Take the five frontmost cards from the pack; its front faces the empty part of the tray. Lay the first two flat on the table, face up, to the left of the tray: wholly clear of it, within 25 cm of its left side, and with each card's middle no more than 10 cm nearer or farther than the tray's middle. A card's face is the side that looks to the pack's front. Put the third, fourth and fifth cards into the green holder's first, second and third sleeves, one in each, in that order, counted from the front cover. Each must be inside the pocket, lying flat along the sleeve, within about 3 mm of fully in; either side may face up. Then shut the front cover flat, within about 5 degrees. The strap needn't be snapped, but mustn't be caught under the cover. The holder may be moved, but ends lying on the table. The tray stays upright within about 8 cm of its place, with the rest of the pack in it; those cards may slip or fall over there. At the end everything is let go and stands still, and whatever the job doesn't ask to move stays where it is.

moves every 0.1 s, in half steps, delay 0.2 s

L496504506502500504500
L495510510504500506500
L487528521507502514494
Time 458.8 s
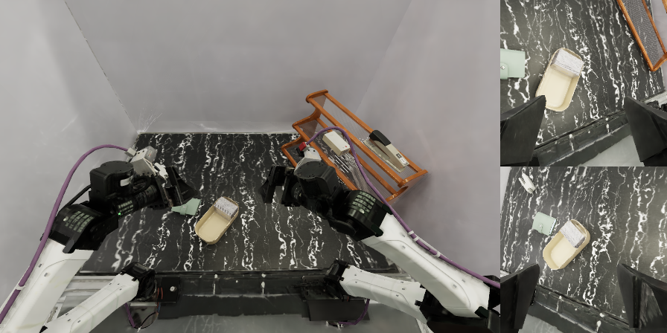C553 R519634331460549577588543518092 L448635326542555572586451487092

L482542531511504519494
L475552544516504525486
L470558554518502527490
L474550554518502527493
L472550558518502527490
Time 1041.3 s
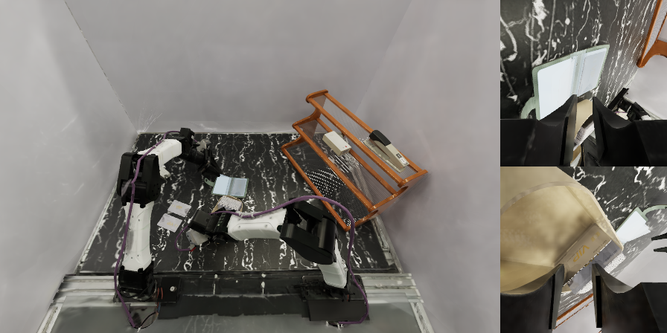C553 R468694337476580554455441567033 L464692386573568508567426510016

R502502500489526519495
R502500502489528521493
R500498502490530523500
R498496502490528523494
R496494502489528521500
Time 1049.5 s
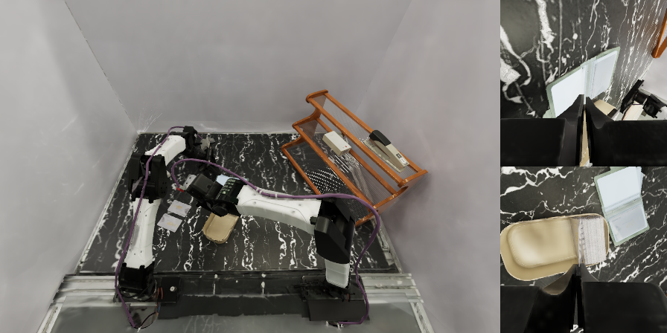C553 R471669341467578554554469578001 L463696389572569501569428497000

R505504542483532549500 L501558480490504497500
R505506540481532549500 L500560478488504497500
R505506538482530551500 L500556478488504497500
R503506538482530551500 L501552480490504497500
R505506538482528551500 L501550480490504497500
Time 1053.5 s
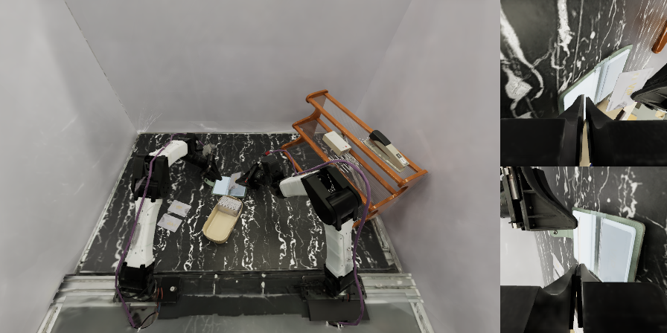C553 R488696378434550556553584488001 L464702387575566496566425500000

R502504494 L496506498
R500502496 L496506498
L496506498
L496506498
R502502498 L496506498
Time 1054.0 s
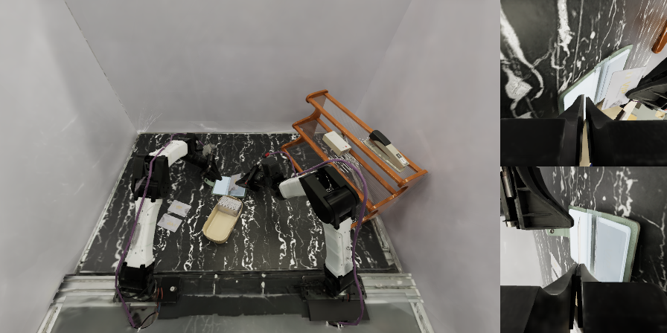C553 R488697377433549555552584489001 L464702387575566496566425500000

L496506498
R502502500 L496506498
L496506498
L496506498
R498492506503498510500 L496506498
R495484512508498524500 L496506498
R495490512508498532500 L496506498
R497498512508498535500 L496506498
R503502512506500530500 L496506498
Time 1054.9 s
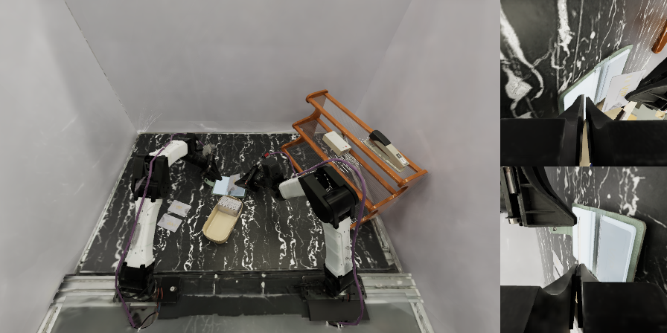C553 R487697376430545554549587491001 L464702387575566496566425500000

R503496512506500524500 L496506498
R501488510505500518500 L496506498
R501486510505500516500 L496506498
R501494508503500510500 L496506498
R500504504 L496506498
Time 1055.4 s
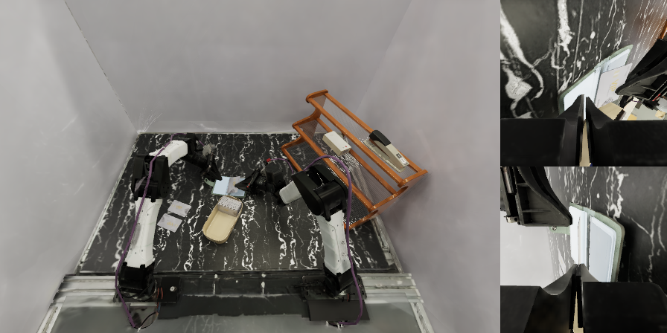C553 R486702377424537554538592492001 L464702387575566496566425500000

R500504504498502502500 L496506498
R500500504 L496506498
R500502504 L496506498
R500502504 L496506498
R500502506 L496506498
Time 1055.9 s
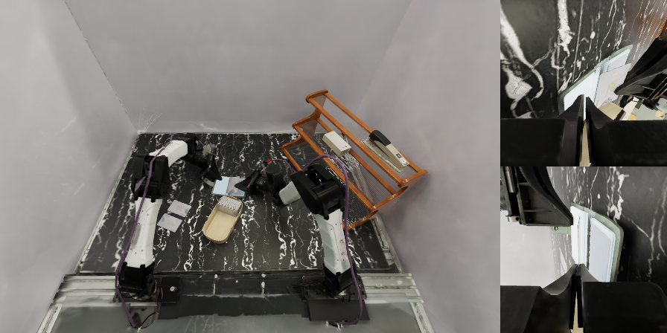C553 R486703377423535554536593492001 L464702387575566496566425500000

R500502506 L496506498
R500502506 L496506498
R500502506 L496506498
R502502506 L496506498
R502502506 L496506498
R500500504 L496506498
L496506498
L496506498
L496506498
L496506498
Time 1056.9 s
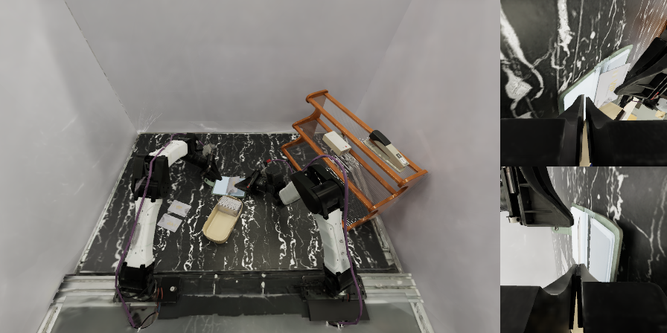C553 R486703377423534554535593492001 L464702387575566496566425500000

L496506498
R500502504 L496506498
R502502506 L496506498
R502502506500502498500 L496506498
R502504506 L496506498
R502504506 L496506498
R502504506 L496506498
R502504506 L496506498
R502504506 L496506498
R504504504 L496506498
R504504504 L496506498
R504504502 L496506498
R504504502 L496506498
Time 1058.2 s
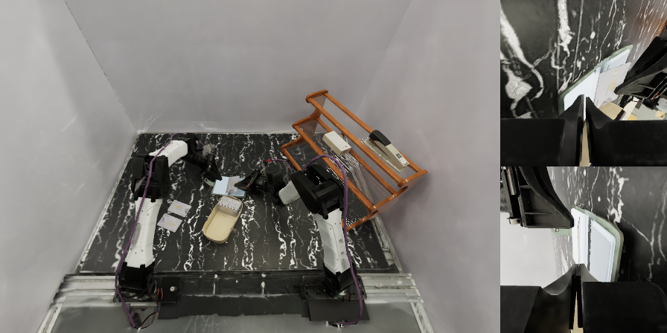C553 R486703378423534554535593492001 L464702387575566496566425500000

R504504502 L496506498
R504504502 L496506498
R504504502 L498506498
R504504502 L496506498
R504504502 L496506500
R504504502 L496506498
L496506498
L498506498
L496506498
L496506498
R500504498 L496506498
R500506498 L496506498
R500504498 L498506498
R500504498 L498506498
R500504498 L496506498
R500504498 L496506498
R500504498 L496506498
R500504498 L496506498
R500504498 L496506498
R500504498 L496506498
R500504498 L496506498
R500504498 L496506498
R500504498 L496506498
R500504498 L496506498
R500504498 L496506498
R500506498 L496506498
R500506498 L496506498
R500506498 L496506498
R500506498 L496506498
R500506498 L496506498
R502506498 L496506498
R502506498 L496506498
R502506498 L496506498
R500506498 L498506498
R502506498 L496506498
R502504498 L496506498
R502506498 L498506498
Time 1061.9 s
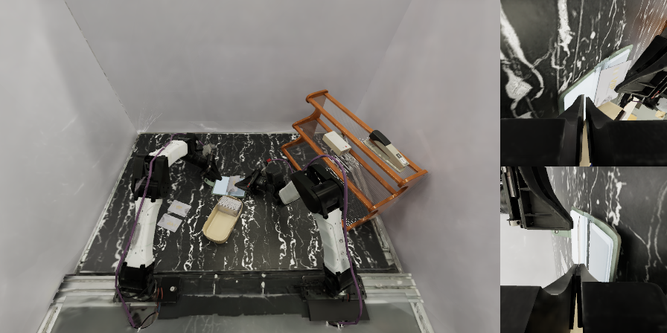C553 R486703378423534555535593492000 L464702387575566496566425500000

R502506498 L498506498
R502504496 L496506498
R502504496 L496506498
R495504492 L498506498
R491504489 L496506498
R493504490 L498506498
R493504490498500498500 L498506498
R491504489 L496506498
R491504489 L496506498
R491504489 L498506498
R491504489 L498506498
R491504489 L498506498
R491504489 L498506498
R491504489 L496506498
R491504489 L498506498
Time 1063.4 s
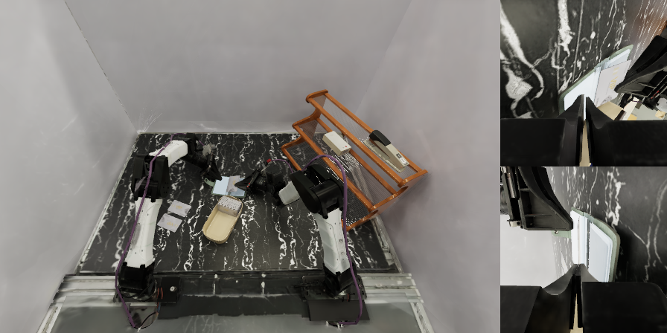C553 R486703378424534555535593492000 L464702387575566496566425500000

R493504488 L498506498
R493504488 L498506498
R495504488 L498506498
R495504488 L496506498
R495504488 L498506498
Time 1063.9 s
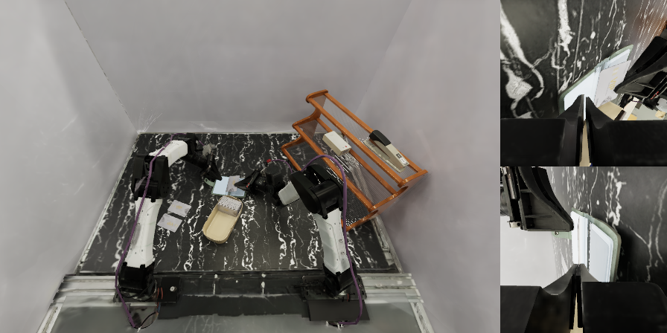C553 R486703378424534556535593491000 L464702387575566496566425500000

R495504488 L498506498
R495504488 L496506498
R495504488 L498506498
R495502486 L498506498
R495502486 L498506498
R497500484 L498506498
R497500484498494498500 L498506498
R497500484498494498500 L498506498
R495500484498494498500 L496506498
R495500484498494498500 L498506498
R497500486498494498500 L498506498
R495500484498494498500 L498506498
R495500484498494498500 L498506498
R495500484498494498500 L498506498
R495500486498494498500 L496506498
R497500486498494498500 L496506498
R497500486498494498500 L498506498
R495500486498494498500 L498506498
R495500486498494498500 L498506498
R501498490 L496506498
R506494496 L496506498
R506494498500496500500 L498506498
R508492501 L498506498
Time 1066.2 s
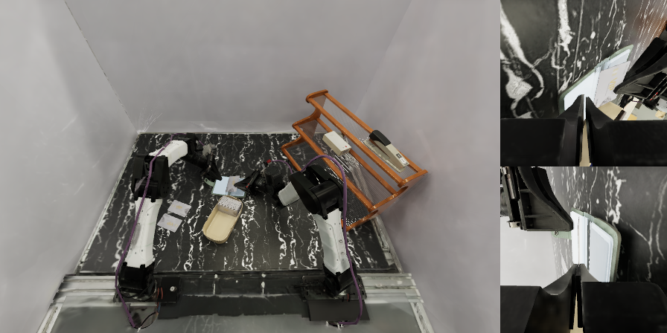C553 R486703378425534557535593491001 L464702387575566496566425500000

R508492501 L498506498
R508492501 L498506498
R508492503 L498506498
R508492503 L498506498
R506492504 L498506498
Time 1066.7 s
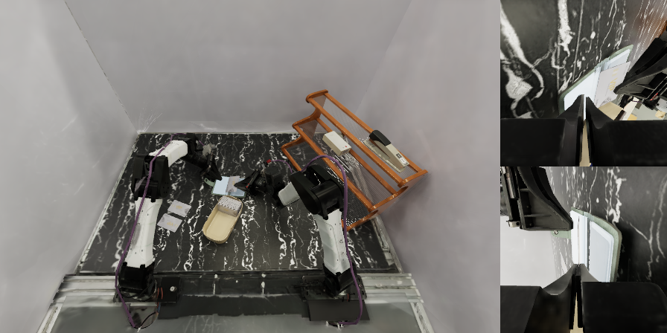C553 R486703378425535556536593491001 L464702387575566496566425500000

R504492502 L498506498
R500492502 L498506498
R500492502 L498506498
R500494504 L496506498
R500494504 L498506498
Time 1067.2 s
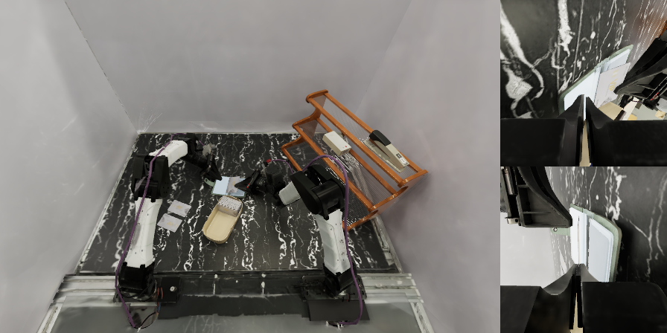C553 R486703377424535554537593491001 L464702387575566496566425500000

R500494504 L498506498
R500494504 L496506498
R500494504 L498506498
R500494504 L498506498
R500494504 L498506498
R498494504 L498506498
R498496506 L498506498
R496496506 L498506498
R496500506 L498506498
R496502506 L498506498
R496502506 L498506498
R496502506 L498506498
R496502506 L498506498
R496502506 L498506498
R498502506 L498506498
R498502506 L498506498
R498502506 L496506498
R496502506 L498506498
R498500504 L496506498
L498506498
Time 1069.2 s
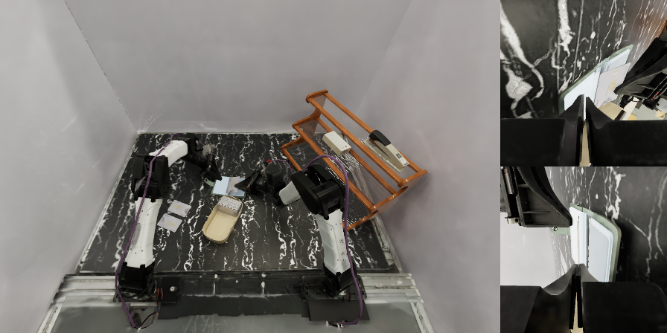C553 R486703377423535554536593491001 L464702387575566496566425500000

L498506498
L498506498
L498506498
R496502500 L498506498
R492500499 L498506498
R490502499 L498506498
R492502501 L498506498
R492502501 L498506498
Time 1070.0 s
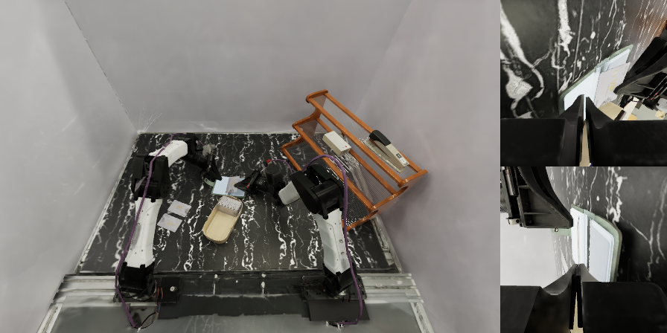C553 R486703377423534554535593491001 L464702387575566496566425500000

R492502501 L498506498
R492502501 L496506498
R494502500 L496506498
R494502498 L496506498
R496502498 L498506498
L498506498
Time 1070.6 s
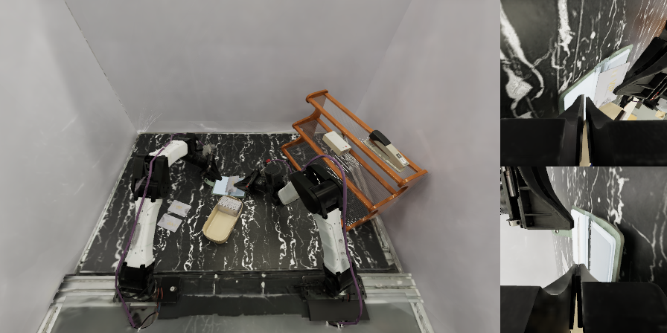C553 R485703378423534555535593491001 L464702387575566496566425500000

L498506498
L498506498
L498506498
L498506498
L498506498
L498506498
R508500497 L496506498
R514500499 L498506498
R512500499 L498506498
R516498497 L498506498
R518498497 L498506498
R518498497 L498506498
R516498495 L498506498
R514498493 L498506498
R514498495 L498506498
R512498493 L498506498
R512498493 L498506498
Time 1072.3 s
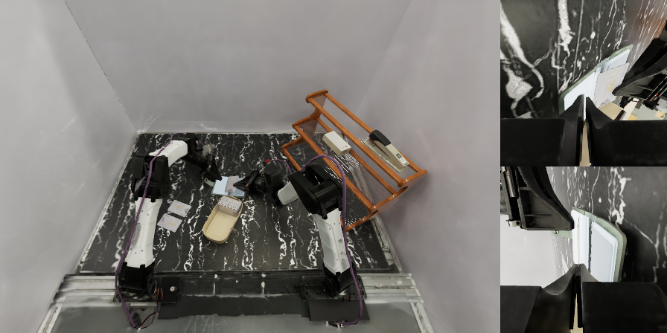C553 R485703378424534555535593491000 L464702387575566496566425500000

R510498495 L498506498
R506498500 L498506498
L498506498
R494486506 L498506498
R494486506504502504500 L498506498
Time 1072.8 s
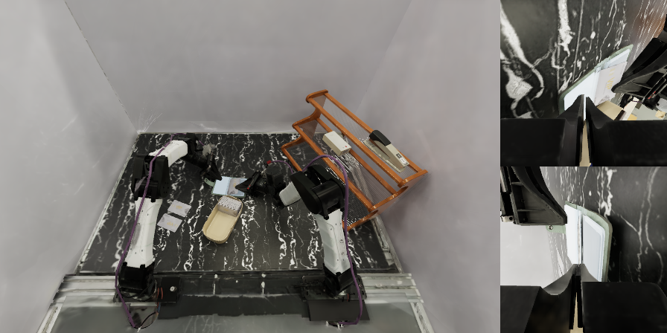C553 R487704376424537554538592491001 L464702387575566496566425500000

R494486506504502504500 L498506498
R494486506 L496506498
R497484510502502506500 L498506498
R497482514504504506500 L498506498
R497478516504504506500 L498506498
R497476520505506508500 L498506498
R497476520505506508500 L496506498
R497476520505504508500 L498506498
R497476520505504508500 L498506498
R497476520505504508500 L498506498
R497476520505504508500 L498506498
R497476520504504506500 L498506498
R497476520506504506500 L498506498
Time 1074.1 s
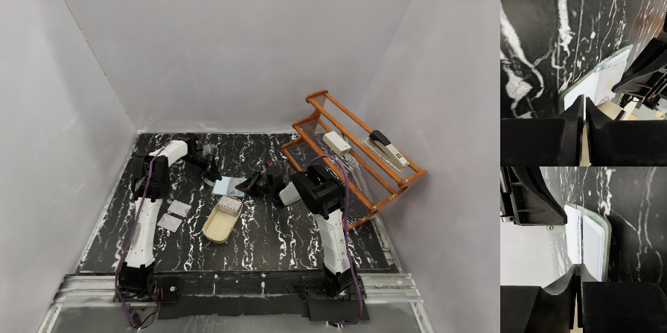C553 R487704376424537554537592490000 L464702387575566496566425500000

R497478518506504506500 L498506498
R495480512506502506500 L498506498
R495480512508502503500 L498506498
R495480512508502503500 L498506498
R495482512508500503500 L498506498
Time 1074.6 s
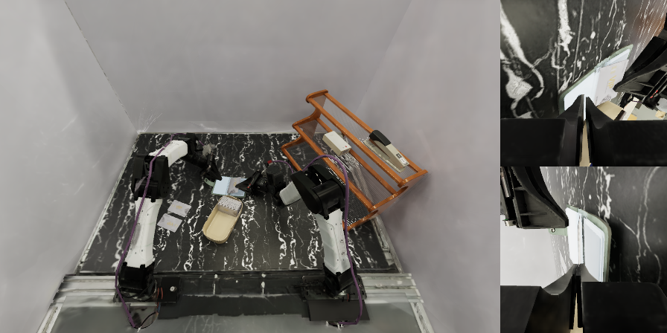C553 R487704377424537554536592488000 L464702387575566496566425500000

R497482512508502503500 L498506498
R497484510508502503500 L498506498
R499488508506502502500 L498506498
L498506498
R501510488 L498506498
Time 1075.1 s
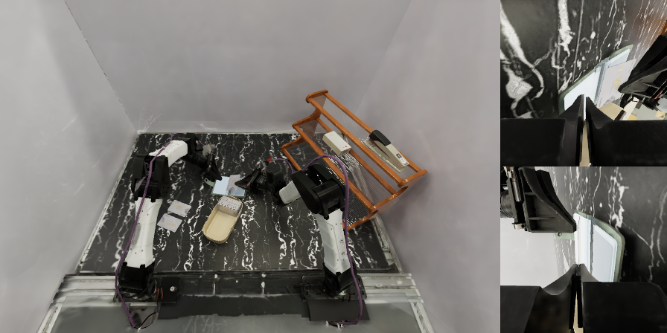C553 R486701379425533557534594491001 L464702387575566496566425500000

R501510486 L498506498
R501510488 L498506498
R501510488 L498506498
R501510488 L498506498
R501510488 L498506498
R501510488 L498506498
R501510490 L498506498
R501510492 L498506498
R502506494 L498506498
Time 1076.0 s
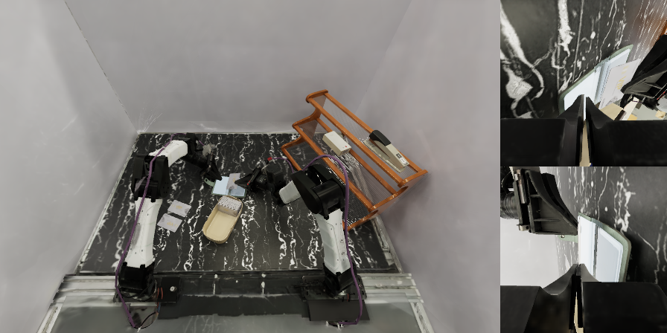C553 R486700380424532557534594492001 L464702387575566496566425500000

R502504496 L498506498
L498506498
L498506498
R500496502 L498506498
R500496502 L498506498
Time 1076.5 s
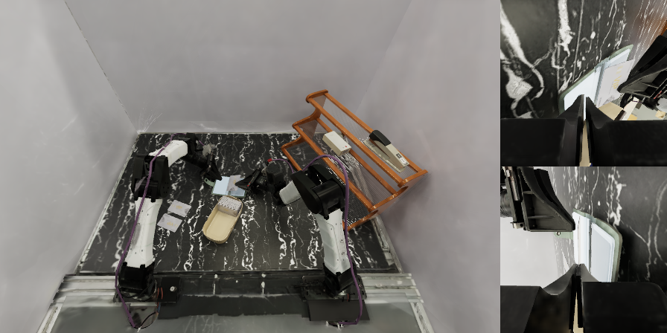C553 R487702378424534556535593490001 L464702387575566496566425500000

R500496502 L498506498
R500496502 L498506498
R500496502 L498506498
R500496502 L498506498
L498506498
R498498496 L498506498
R493498490 L498506498
R493498488 L498506498
R493496488502498502500 L498506498
R493492492 L498506498
R494488494 L498506498
R492488495 L498506498
R492488497 L498506498
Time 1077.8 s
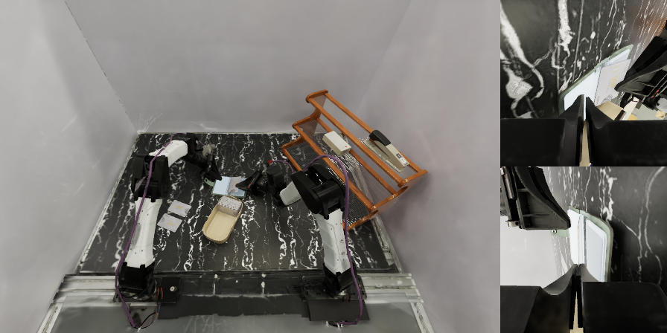C553 R487703377425535555535593489001 L464702387575566496566425500000

R492486499506500502500 L498506498
R492484499506500502500 L498506498
R492486499506500502500 L498506498
R492484501506500504500 L498506498
R490484501506500504500 L498506498
R492488501 L498506498
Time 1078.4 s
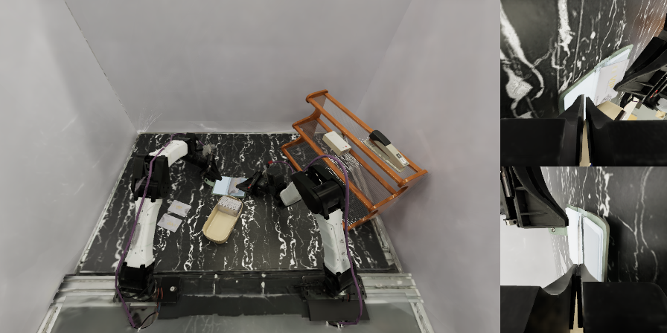C553 R488704376425536555536593489001 L464702387575566496566425500000

R496492500 L498506498
L498506498
L498506498
R502502502 L498506498
R502504502 L498506498
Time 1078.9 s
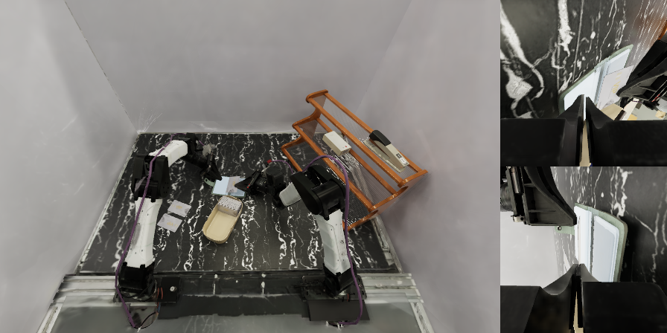C553 R486701376424533556534594492001 L464702387575566496566425500000

L498506498
L498506498
L498506498
L498506498
L498506498
R502504500 L498506498
R502506500 L498506498
R502508500 L498506498
R502510500 L498506498
R502510500 L498506498
R502510500 L498506498
R502510500 L498506498
R502510500 L498506498
R502510500 L498506498
R500510498 L498506498
R500510498 L498506498
R500512498 L498506498
R502512498 L498506498
R502510498 L498506498
R500508500 L498506498
R500504500 L498506498
L498506498
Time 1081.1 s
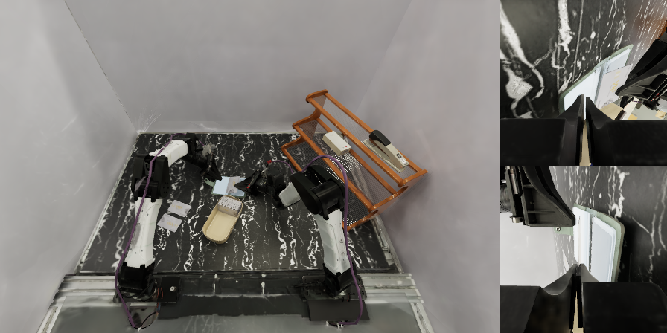C553 R486702376424533556534594492001 L464702387575566496566425500000

L498506498
L498506498
L498506498
R500500500498500498500 L498506498
R500504500 L498506498
L498506498
L498506498
L498506498
L498506498
L498506498
L498506498
L498506498
L498506498
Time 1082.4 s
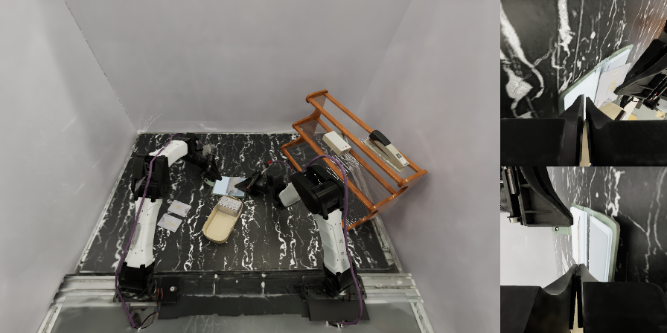C553 R486703376424534556534593491001 L464702387575566496566425500000

L498506498
R498496502 L498506498
R498494502 L498506498
R498494502 L498506498
R498494502 L498506498
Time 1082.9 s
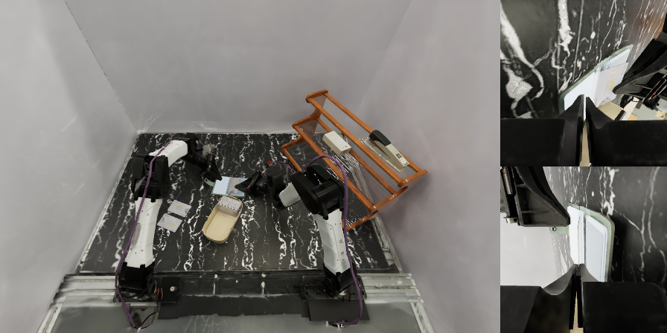C553 R486704376424535555535593490001 L464702387575566496566425500000

R502494506 L498506498
R507492512 L498506498
R507492510 L498506498
R503492508502500502500 L498506498
R503492508 L498506498
R502492506 L498506498
R502492506 L498506498
R502492506 L498506498
R502494506 L498506498
R502492506 L498506498
R502494504 L498506498
R502496502 L498506498
L498506498
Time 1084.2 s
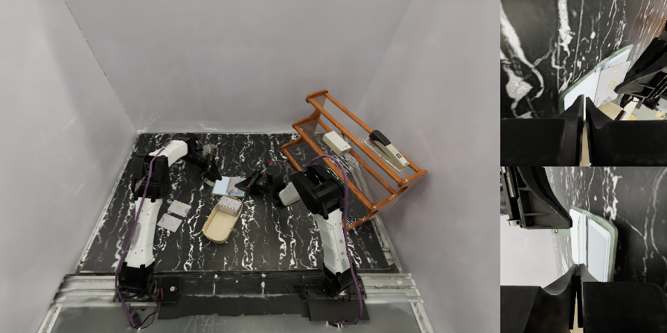C553 R487703377425534556535593490001 L464702387575566496566425500000

L498506498
L498506498
L498506498
L498506498
L498506498
L498506498
L498506498
L498506498
L498506498
R494496496 L498506498
R489498493502498500500 L498506498
R489498493 L498506498
R491498493 L498506498
R494498496 L498506498
R494498496 L498506498
R494498496 L498506498
R494498496 L498506498
R496498496 L498506498
R496498496 L498506498
R496498496 L498506498
R496498498 L498506498
L498506498
L498506498
L498506498
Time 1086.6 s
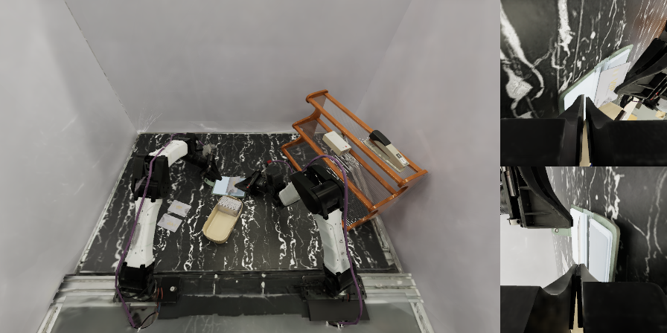C553 R486703377424534555535593490001 L464702387575566496566425500000

L498506498
L498506498
R502502500 L498506498
R502504500 L498506498
R502506500 L498506498
R502508498 L498506498
R502508498 L498506498
R504508498 L498506498
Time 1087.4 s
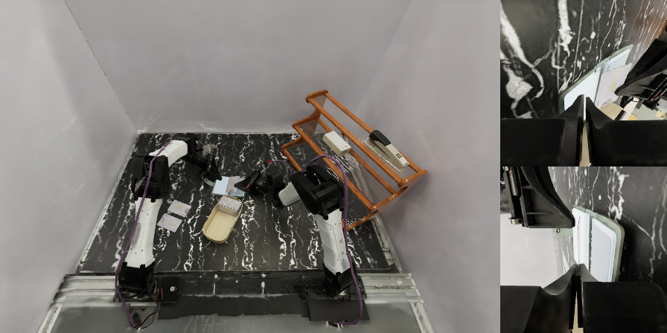C553 R486702377424533556534594491001 L464702387575566496566425500000

R504510496 L498506498
R504510496 L498506498
R504510496 L498506498
R504510496 L498506498
R502508498 L498506498
R502508500 L498506498
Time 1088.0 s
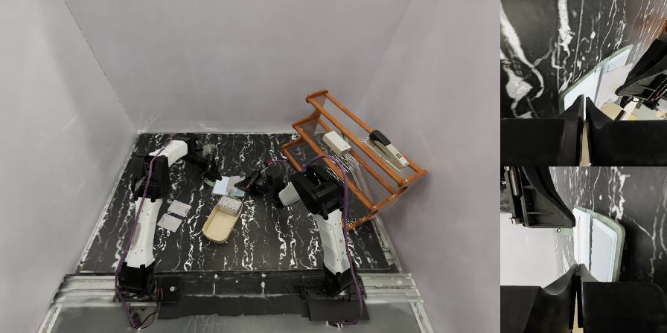C553 R486702377424533556534594491001 L464702387575566496566425500000

R502506500 L498506498
R502506500 L498506498
R502506500 L498506498
R502506500 L498506498
R500506500 L498506498
R500506500 L498506498
R502506500 L498506498
R500504500 L498506498
L498506498
L498506498
R502504500 L498506498
R502506500498500498500 L498506498
R502506500 L498506498
R502506500 L498506498
R502506500 L498506498
R500506500 L498506498
R500506500 L498506498
R500506500 L498506498
R500506500 L498506498
R502506500 L498506498
R502506500 L498506498
R500506500 L498506498
R500506498 L498506498
R500506500 L498506498
R500506500 L498506498
R504506502 L498506498
R506506504 L498506498
R506504504 L498506498
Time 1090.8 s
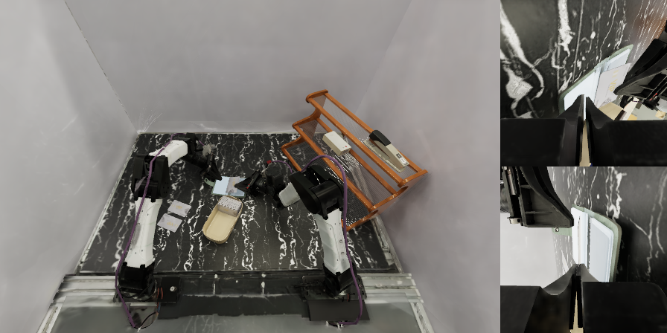C553 R486703377424533556534594491001 L464702387575566496566425500000

R504504500 L498506498
R504506500 L498506498
R504506500 L498506498
R504506500 L498506498
R504504500 L498506498
R504506500 L498506498
R504504500 L498506498
R504506500 L498506498
R504506500 L498506498
R502504500 L498506498
